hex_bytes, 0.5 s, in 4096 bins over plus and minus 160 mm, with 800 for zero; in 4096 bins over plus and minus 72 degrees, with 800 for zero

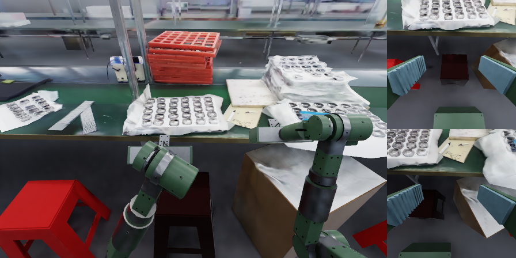R 249 423 494, 0 70 71, 100 -1 1, 86. L -79 422 414, 0 71 71, 100 0 0, 86. Base. Head 0 38. Camera 581, 0 61 79, 100 0 0

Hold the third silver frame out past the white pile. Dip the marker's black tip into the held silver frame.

80080080080080080001180080080080080080000893680E800800800
